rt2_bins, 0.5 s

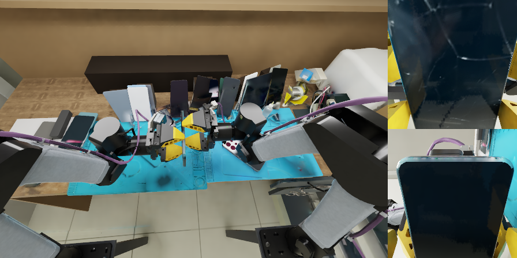R 297 -7 156, 1 100 0, -1 0 -100, 93. L 263 11 154, 0 -100 -1, 2 -1 100, 72. Camera 55 2 565, 53 -7 -85, -7 -100 4

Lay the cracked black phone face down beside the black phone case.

0 128 128 128 128 127 128 16 128 128 128 128 128 128 74
